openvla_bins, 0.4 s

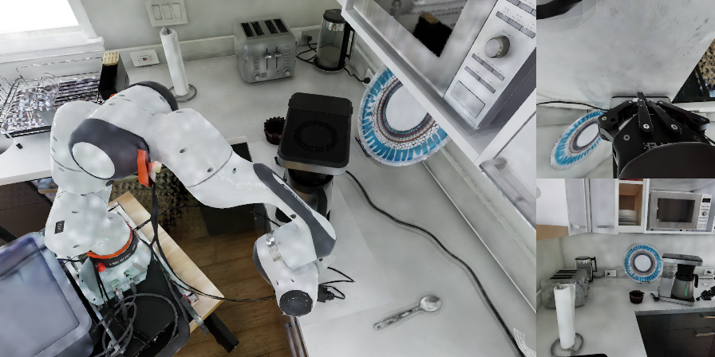R 108 186 937, 15 -19 97, -98 -16 12, 0. Camera 873, 0 -62 -79

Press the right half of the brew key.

128 128 128 128 128 128 0
